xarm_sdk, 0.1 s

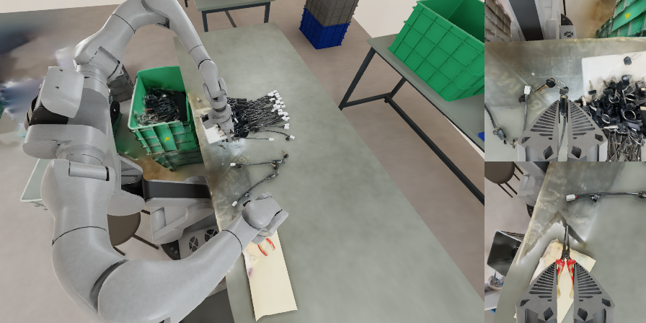R 419 -368 82, 0 -1 -100, 94 35 0, 40. L 432 138 77, 14 0 -99, 2 100 0, 18. Camera 302 -506 949, 15 49 -86, 96 -29 1
right.set_servo_cartesian([419.1, -368.4, 81.8, -180.0, 0.3, 110.6])
right.set_gripper_position(282)
left.set_servo_cartesian([432.5, 137.7, 76.6, -179.9, 8.1, 178.7])
left.set_gripper_position(128)

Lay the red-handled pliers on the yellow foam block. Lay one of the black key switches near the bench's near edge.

right.set_servo_cartesian([423.3, -404.2, 81.0, -180.0, 0.3, 111.0])
right.set_gripper_position(0)
left.set_servo_cartesian([420.6, 142.0, 61.2, -180.1, 7.7, 175.7])
left.set_gripper_position(0)
